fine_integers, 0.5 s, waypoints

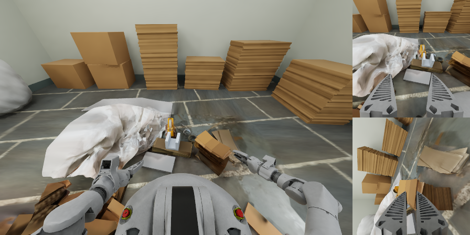R 490 -399 282, 83 35 -44, -29 -40 -87, 29. L 346 272 428, 79 0 -61, 0 -100 -1, 119. Base. Camera 45 25 976, 78 0 -63, 0 -100 0
48984,-39877,28215,-19295,9486,-8807,2931,34616,27200,42831,-28182,113,-13786,11885,0,0,0

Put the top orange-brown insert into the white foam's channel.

49424,-39271,27377,-18685,10289,-8217,3046,34616,27200,42834,-28181,114,-13789,11872,-8,-6,0
